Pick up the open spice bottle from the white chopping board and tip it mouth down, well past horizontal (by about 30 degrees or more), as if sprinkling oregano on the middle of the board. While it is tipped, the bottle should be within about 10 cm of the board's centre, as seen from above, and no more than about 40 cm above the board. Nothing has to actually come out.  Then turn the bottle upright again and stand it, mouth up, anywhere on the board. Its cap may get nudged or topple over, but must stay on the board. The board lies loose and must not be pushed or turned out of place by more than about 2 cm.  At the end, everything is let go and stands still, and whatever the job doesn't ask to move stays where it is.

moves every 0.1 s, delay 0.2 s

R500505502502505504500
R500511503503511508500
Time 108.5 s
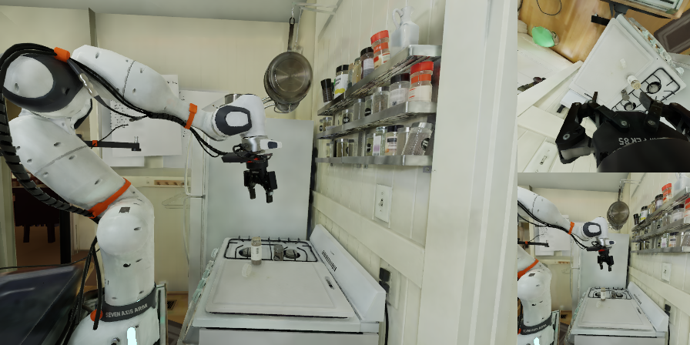C504 R502541423514599504439505579087e385471365

R501520507506520515500
R501527509508528521500
R503532511510534526500
R504533513511537529500
R506533515511539531500
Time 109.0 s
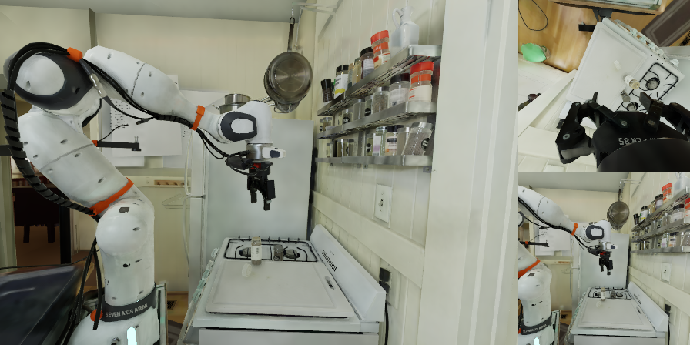C504 R501548424502600509455493589087e390468368

R506532516511540532500
R506531518511540532500
R506531518511540532500
R505530519511540532500
R505530519511540532500
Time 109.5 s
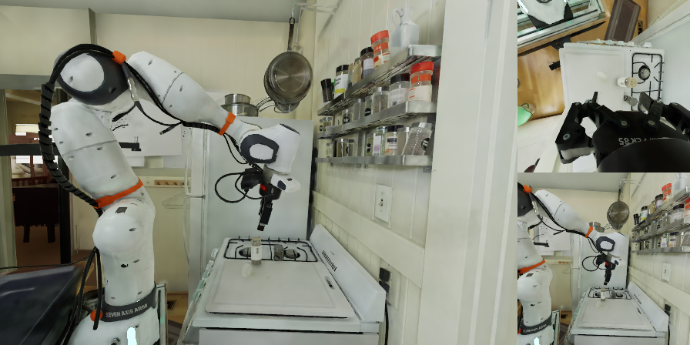C504 R501563429476592531509471595087e407464375

R504530519511540532500
R502531519511540532500
R501532520511541532500
R500532520511541532500
R501530520510539529500
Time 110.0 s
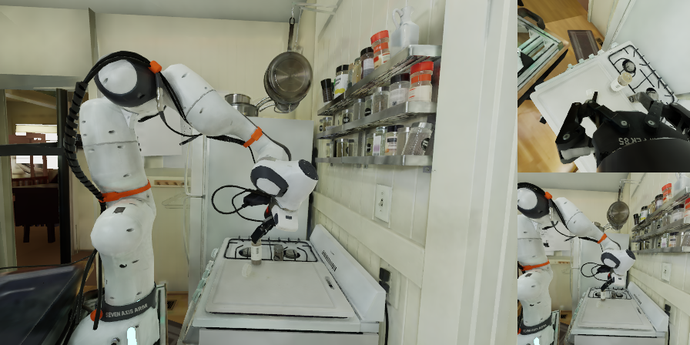C504 R502575437466573559565472571087e423463380

R502529518509536527500
R502522515507530522500
R502517512505525518500
R502509507503516511500
R503502504501510506500
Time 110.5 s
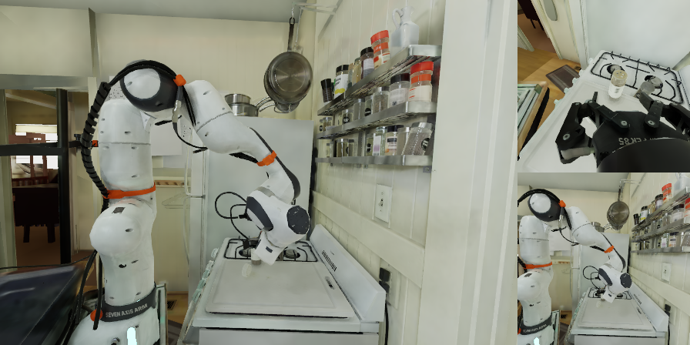C504 R502587444475553581594493533087e434465383

R503498502500506503500
R504496501500505502500
R503496501500504502500
R503497501500504502500
R502497500
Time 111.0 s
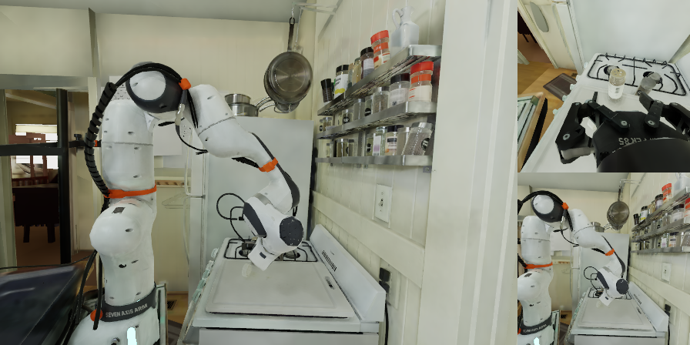C504 R502589445479550584597499525087e436465384

R501497500
R500497500
R499498500
R499498500
hold
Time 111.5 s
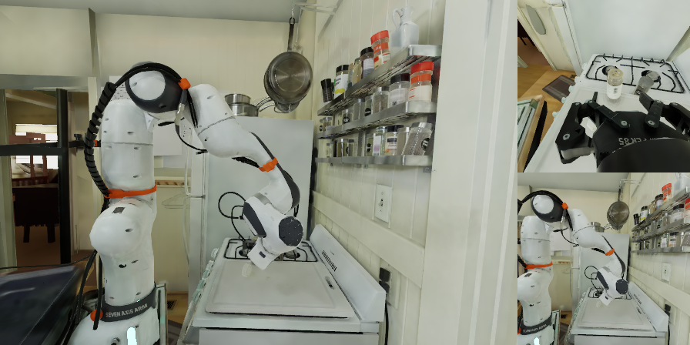C504 R503589445481550585598500522087e436465384

hold
hold
hold
hold
R498506509
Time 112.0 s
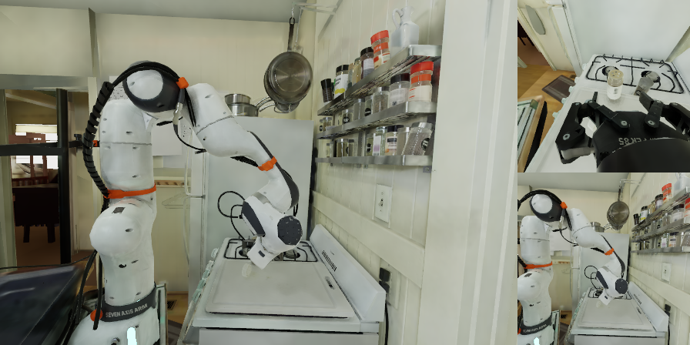C504 R502588445481550585598500521087e435465384

R497511517
R494518529
R492524537499498499500
R492526537499497499500
R494526533499496498500
R498522524500497498483
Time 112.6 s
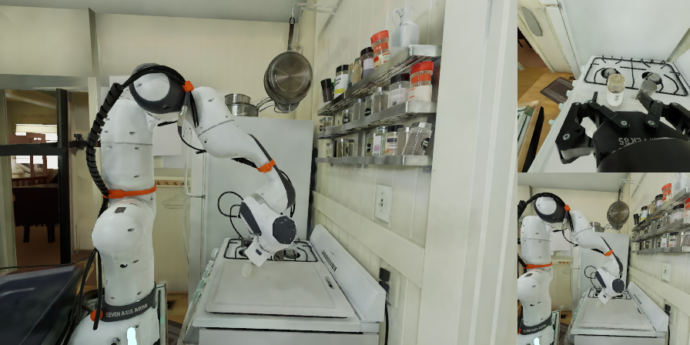C504 R501590453483550585598501519087e436465386

R502518518500497498483
R505513512501497497486
R506510508501498497500
R507508506501498497500
R506507505500498498500
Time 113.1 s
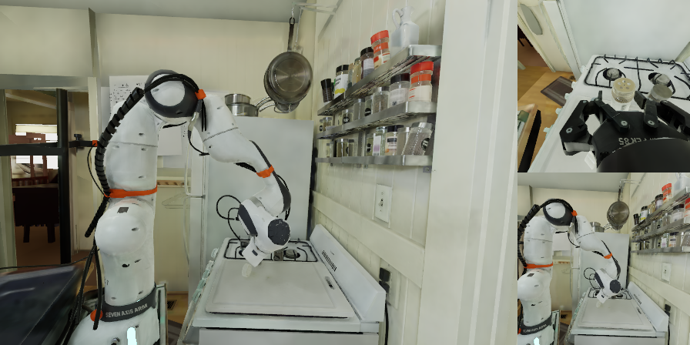C504 R498595460482550585598502520069e439466389

R505507505500497498500
R505507505500497498500
R504506505500497498500
R503506504
R502504502
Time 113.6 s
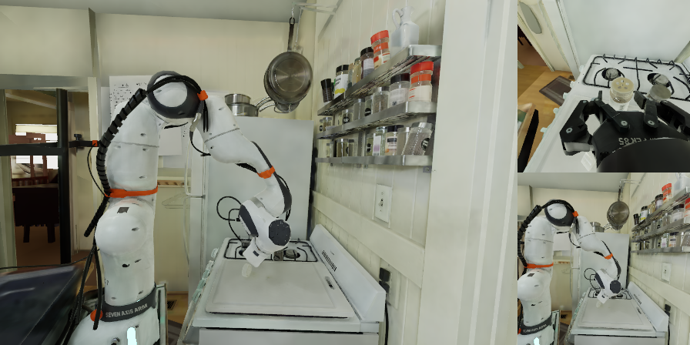C504 R499596461482550585598500521069e440467390

hold
hold
R499497499
R499497499
R499497499
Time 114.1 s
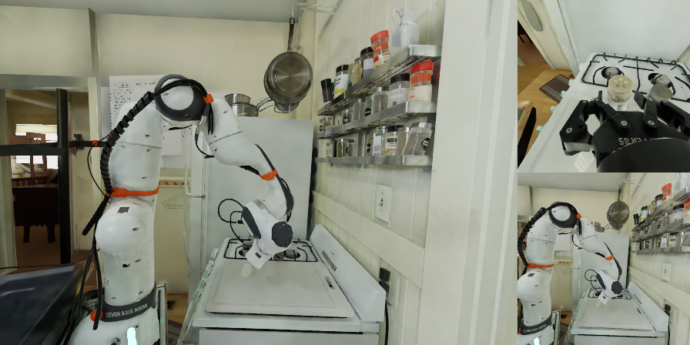C504 R500598461481551584597499523069e443468391

R499497499
R499497499
R499497499
R499497499
R499497499
R498497499
R498498499
R498499499
R497500499
R497500499
R497500499
R498499499
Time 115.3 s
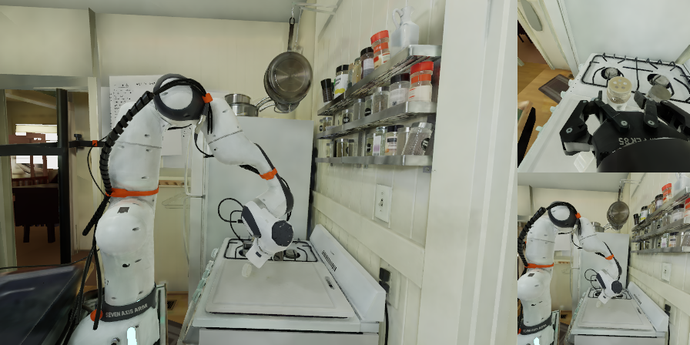C504 R500597462481551584597499523069e442468391

hold
hold
hold
hold
R501500500500501501460
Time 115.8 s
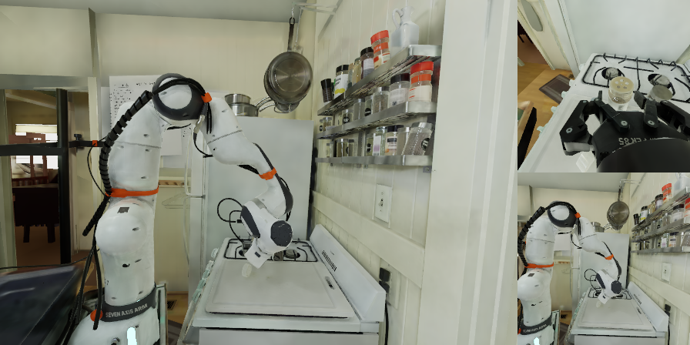C504 R499597461481550584597499523069e442468391

R501500500500501501460
R501500500500501501460
R501500500500500500460
R500499500500500500460
R500500500500500500464
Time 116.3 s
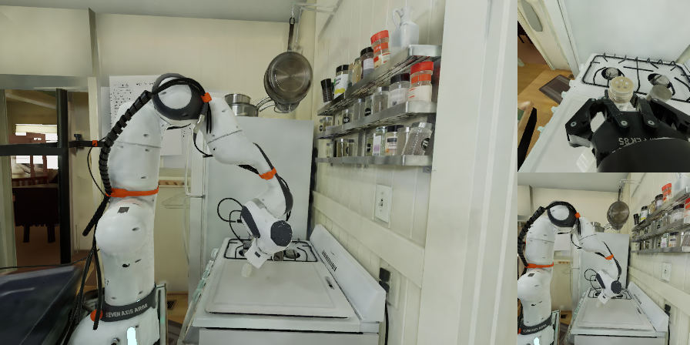C504 R499597461481550584597499522041e442467391

R500489500500500500465
R500479500500500500465
R501459499
R500442497
R505431486500500500490
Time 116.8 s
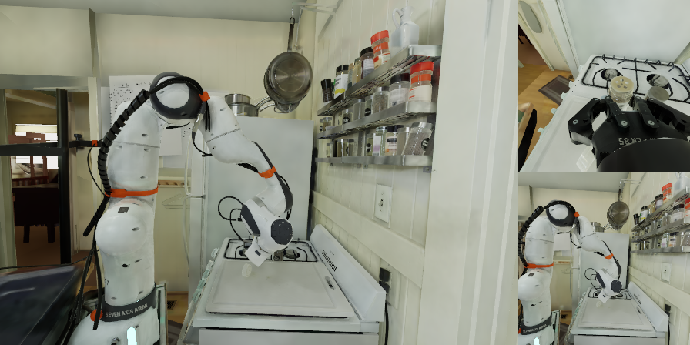C504 R500594462482550584598500522035e439467390

R510426475
R520442457
R529459444
R535480441503497493490
R538494443505493486490
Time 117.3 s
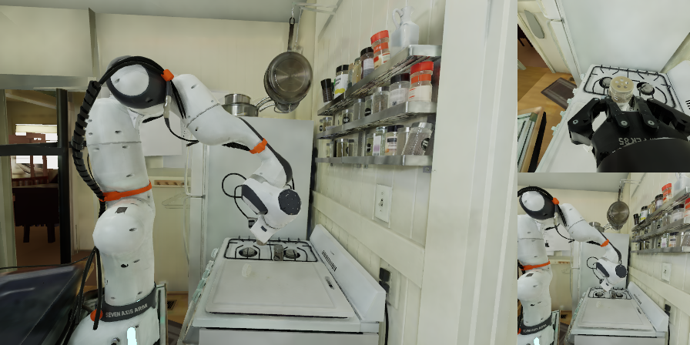C504 R505572454482550585598499521035e425463381

R534503455507488472490
R529509466509483462490
R520510481511480454490
R513507493512479450490
R511504500514480447490
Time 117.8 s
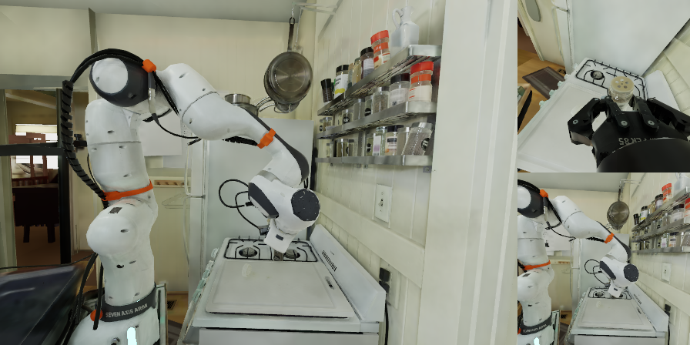C504 R515567434490547588592470527035e426463377

R508503503515480445490
R506503502516480445490
R505504501516481444490
R506504500516482444490
R506505500516482444490
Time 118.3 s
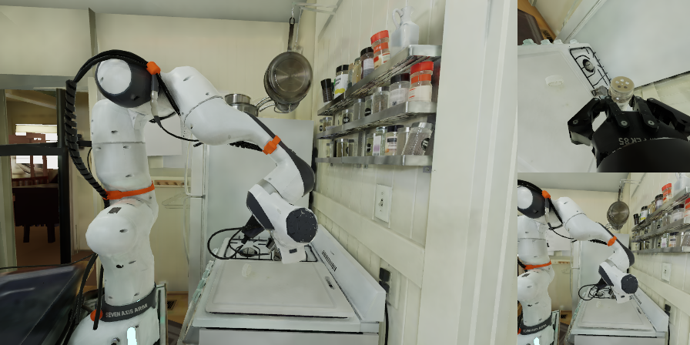C504 R516567433494536593544418535035e429464377

R507505501515482444490
R509506501515482444490
R511505501515482444490
R513505500516482444490
R513506500515482445490
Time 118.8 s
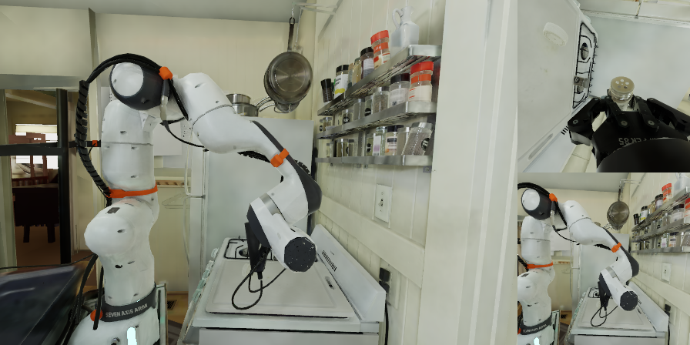C504 R514567433492522597473406519035e437466378

R513508500515482447490
R512509500512484454490
R510509500510486461490
R507509499506489474490
R506508499503492484490
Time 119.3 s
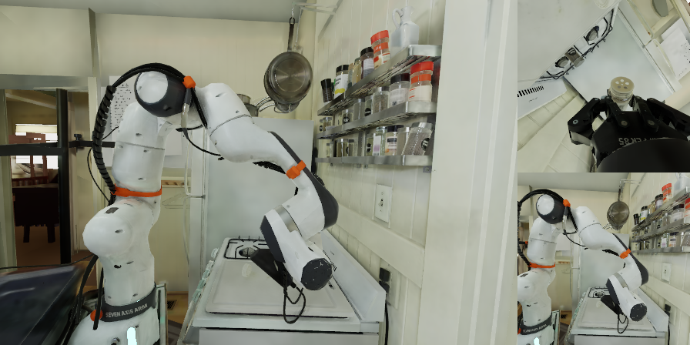C504 R516566434484512598421439495035e448469380

R505508499501495491490
R504507499501496493490
R503507499501496495490
R503507499500496495490
R503507499500497497490
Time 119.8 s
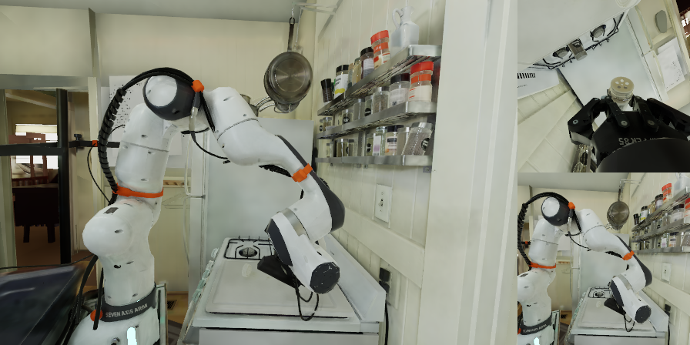C504 R517567434481511598413452488036e452471381

R503505500
R502503500
hold
hold
R499498499
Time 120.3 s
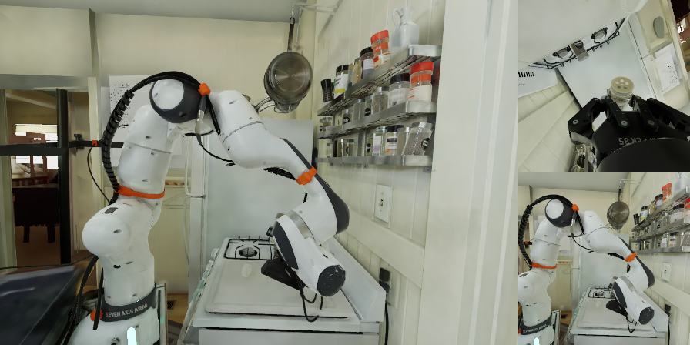C504 R518569433478512597412455486036e455472381

R499498500
R499498500
R499498500
R499498500
R499498500
R499498500
R499498500
R499498500
R499498500
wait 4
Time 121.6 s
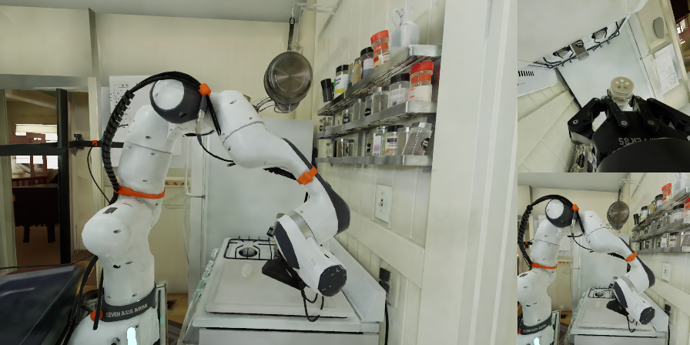C504 R518568433478512597412455485036e455472381

hold
hold
hold
hold
hold
hold
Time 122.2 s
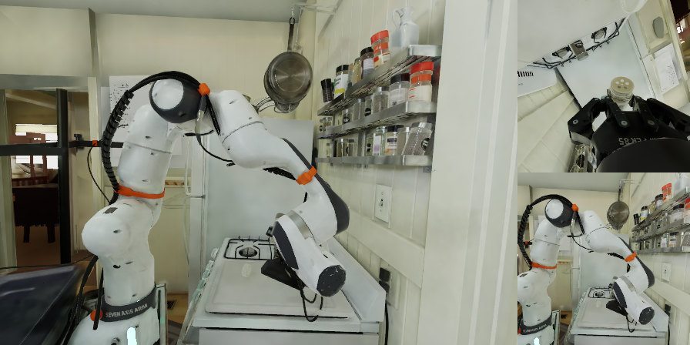C504 R518568433478511597412455485036e454472381

R501501500497503508490
R501501500495506516490
R501501500492510528490
R502501501489514537490
R504501502486518544490
R505499504485520548490
R505498505485521550490
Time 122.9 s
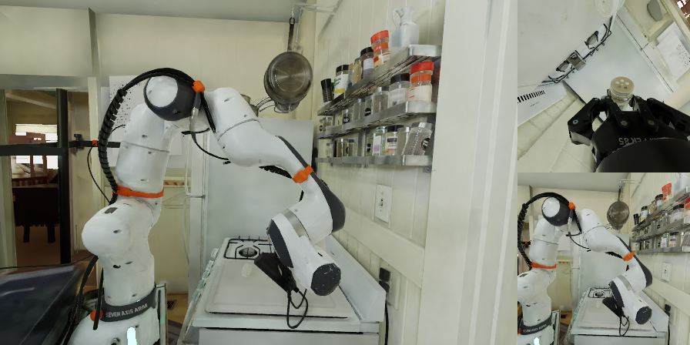C504 R517569432481514597429429497036e451470380

R504497506485522551490
R504498505485522552490
R503498505485522552490
R503504505485521552490
R501512506484520552490
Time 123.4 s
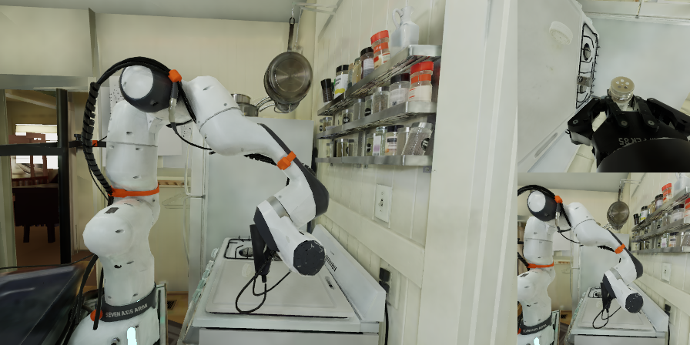C504 R518569432492526596490404525036e440466379

R500527505484519553490
R499539505483519553490
R500548504483518554490
R500553503483518554490
R503553503484517553490
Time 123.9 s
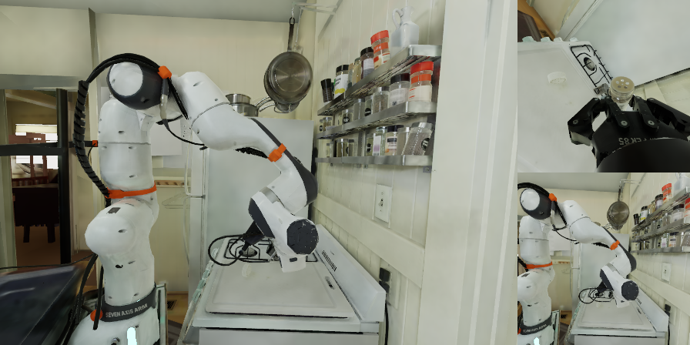C504 R517574433494539592559427534036e435465379

R506551503484516551490
R509545503486513544490
R510540503488511537490
R510533503491506524490
R509528503494503514490
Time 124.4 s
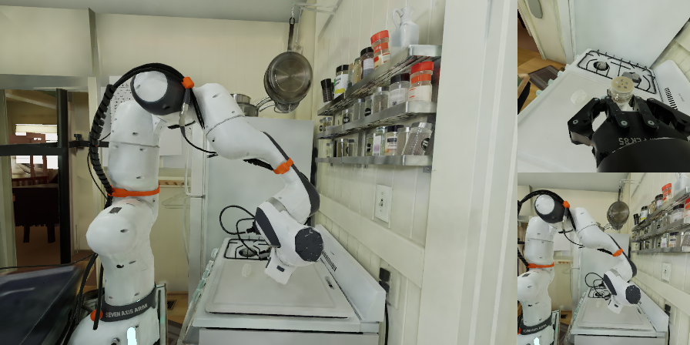C504 R515588433486547587595483525036e443467382

R508522503496500507490
R507517504498500504490
R507513504498499502490
R507510504
R507509505
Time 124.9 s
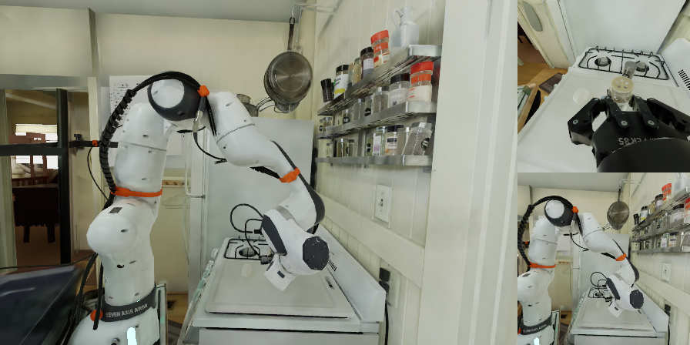C504 R516594432483549585598499521036e450470385

R507509505
R506509505
R506509504
R504507503
R503505501
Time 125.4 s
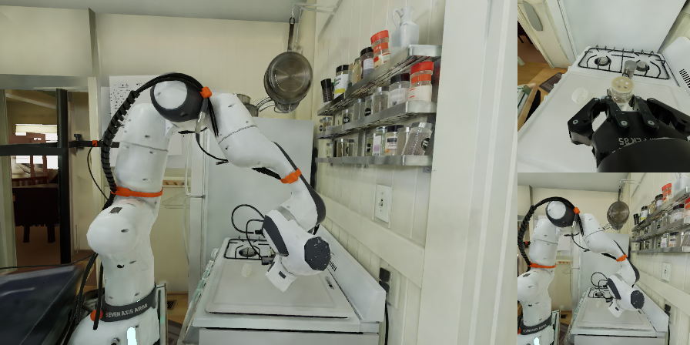C504 R517595433482549585598499521036e451470385

R502502500
R500503499
R500502499
R500502499
R499502499500501500540
R499502498500501500540
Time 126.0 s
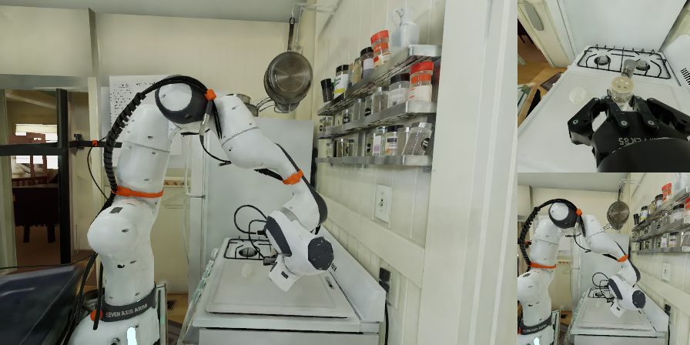C504 R518596434481550585598500522036e453471386

R500502498500501500540
R500499499501500500540
R502490492501500500532
R505482485501500499523
R507470471501500499514
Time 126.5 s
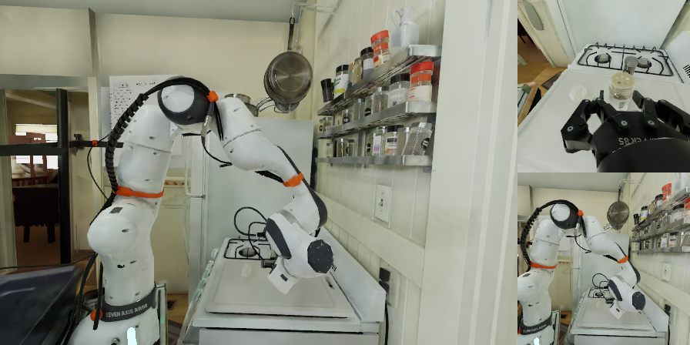C504 R517598433481551584598501522068e453472386

R507459458501499500505
R506450450
R506445447
R503451455
R500458465
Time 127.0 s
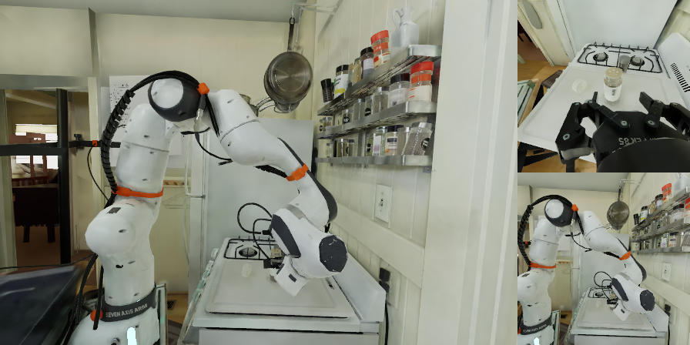C504 R522591421483552584598500520087e451471383

R495471481
R493481492501498502500
R491488498501497502500
R490490499501497502500
R490490499501497502500
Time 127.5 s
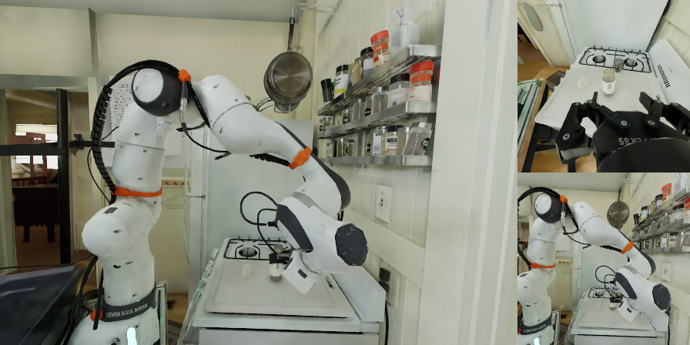C504 R525581410484551584598499519087e448469379

R491490499501497502500
R493490499
R496492499
R498494498
R499497499
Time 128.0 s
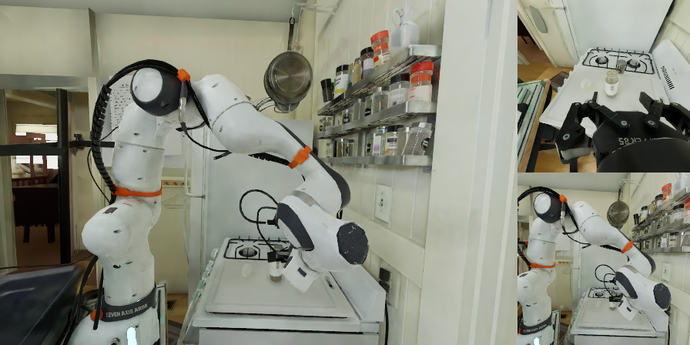C504 R523580411481550584598501521087e447469379

hold
hold
R499502501
R499502501
R499502501
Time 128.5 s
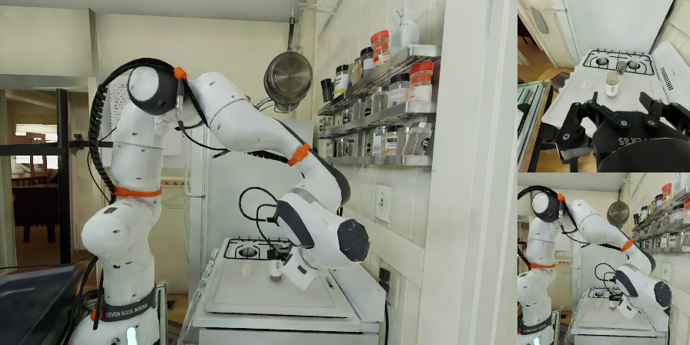C504 R523578410481550584598500522087e446468378

R499502501
R499502501
R499502501
R499502501
hold
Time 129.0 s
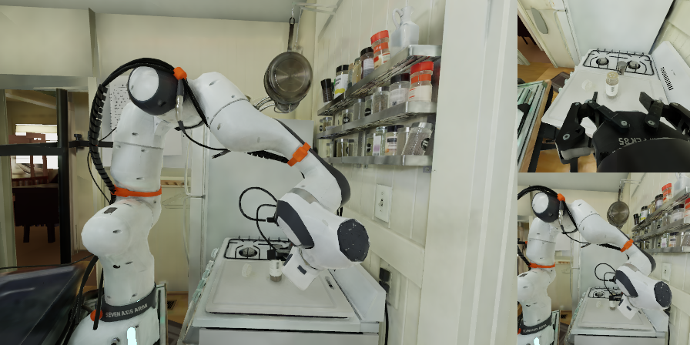C504 R523578410481550584598501522087e446468378

hold
hold
hold
hold
hold
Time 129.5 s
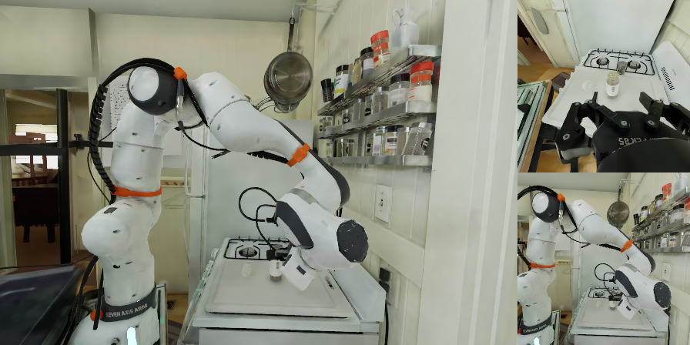C504 R523579410481550584598501522087e446468378

done
